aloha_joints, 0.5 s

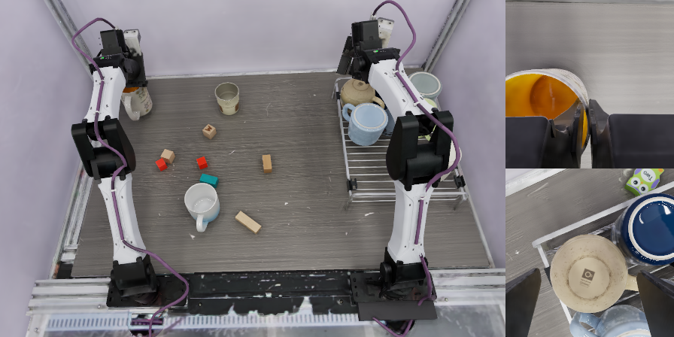R joints 6 123 112 -33 24 21, 565 -296 177, 70 -32 -64, -42 -91 0, 89. L joints 7 142 136 -40 5 4, 616 374 125, 69 0 -72, 2 -100 2, 7. Camera -178 0 942, 50 3 -87, -1 -100 -5
[0.129, 2.485, 2.371, -0.701, 0.093, 0.072, 0.08, 0.108, 2.152, 1.953, -0.574, 0.417, 0.367, 1.00]

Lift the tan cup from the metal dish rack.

[0.126, 2.465, 2.370, -0.708, 0.099, 0.071, 0.00, 0.106, 2.155, 1.964, -0.591, 0.415, 0.372, 1.00]
